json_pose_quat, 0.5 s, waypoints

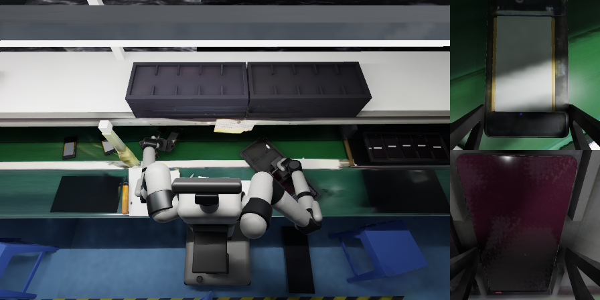R 324 -370 42, 11 -10 -99, 79 61 2, 86. L 495 295 48, 40 -36 -84, -36 -91 22, 77. Camera -199 -39 1317, 46 -1 -89, -1 -100 1
{"right": {"position": [0.324, -0.370, 0.042], "rotation": [0.072, 0.442, 0.894, -0.022], "gripper": 0.086}, "left": {"position": [0.495, 0.295, 0.048], "rotation": [0.155, 0.948, -0.149, 0.234], "gripper": 0.077}}

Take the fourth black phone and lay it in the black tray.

{"right": {"position": [0.325, -0.347, 0.086], "rotation": [0.088, 0.412, 0.903, 0.086], "gripper": 0.085}, "left": {"position": [0.476, 0.256, 0.074], "rotation": [0.285, 0.930, -0.109, 0.203], "gripper": 0.064}}
